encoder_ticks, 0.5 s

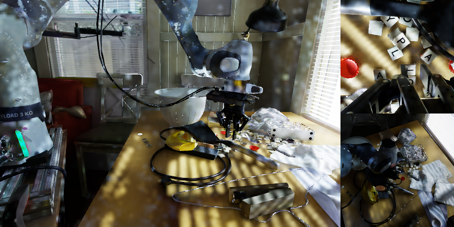R joints -15 47 7 -93 -8 140 -23, 675 -99 25, -1 0 -100, -35 94 0, 26. Camera 151 -671 315, 40 88 -27, 91 -42 1
1878,2581,2131,990,1953,3636,1784,26

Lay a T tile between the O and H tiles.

1879,2584,2130,993,1953,3642,1782,26
